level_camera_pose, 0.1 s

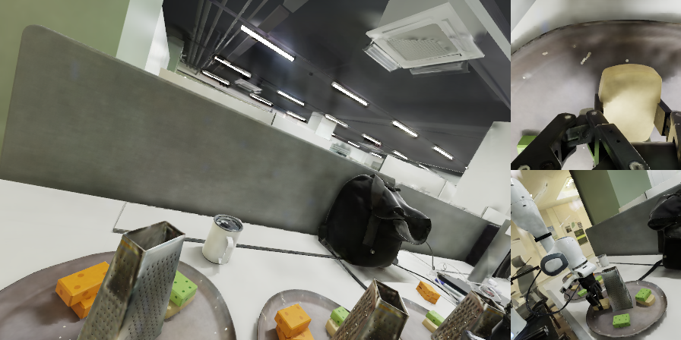R 638 314 346, 6 99 11, -91 1 40, 50. Camera 346, 6 16 99, 93 -36 0
R660578337506599511409501540050

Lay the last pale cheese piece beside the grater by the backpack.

R658581335506599513409500541010
